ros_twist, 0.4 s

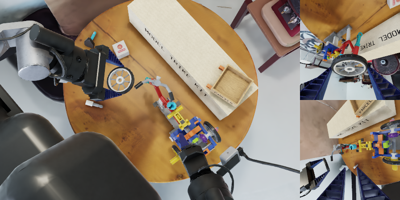R 271 -49 294, 36 67 -65, -14 -65 -75, 27. L 254 188 276, 38 -45 -81, 72 69 -4, 79. Camera 166 -33 1312, 11 12 -99, 74 -67 0

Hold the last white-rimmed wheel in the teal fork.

right_twist: {linear: {x: -0.023, y: 0.070, z: 0.007}, angular: {x: 0.07, y: -0.42, z: 0.22}}
right_gripper: {position: 0.027}
left_twist: {linear: {x: 0.020, y: -0.095, z: 0.085}, angular: {x: -0.17, y: -0.17, z: -0.19}}
left_gripper: {position: 0.038}
